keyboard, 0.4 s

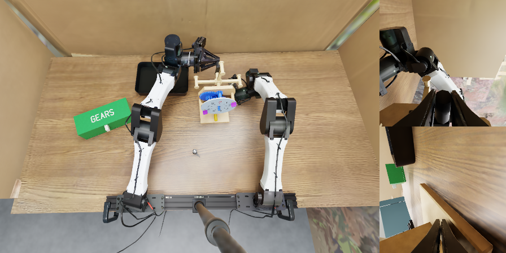R 138 871 439, -87 49 -5, 49 87 3, 0. L 99 653 507, 100 0 -8, 0 -100 2, 18. Camera 893, -1 94 33, 100 1 0

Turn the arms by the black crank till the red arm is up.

L> d1 r1 w1 x5
